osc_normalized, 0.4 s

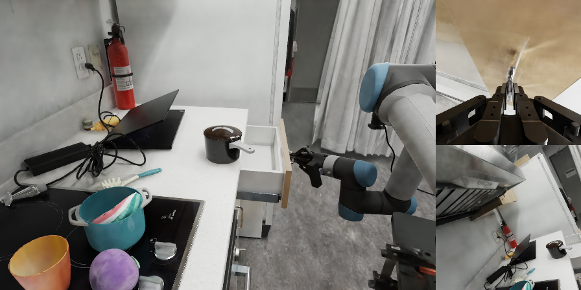R 512 -535 84, 84 -49 -24, 33 9 94, 8. Camera 375 444 614, 39 -81 -45, -90 -43 0

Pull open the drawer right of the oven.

[-0.076, -0.024, 0.000, 0.000, 0.000, 0.000, 1.00]
